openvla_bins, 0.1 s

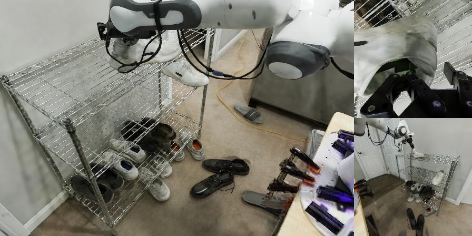R -229 -277 887, -34 38 86, -90 11 -41, 53. Camera 647, 2 -73 -69

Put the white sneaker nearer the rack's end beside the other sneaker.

132 124 119 128 128 128 151
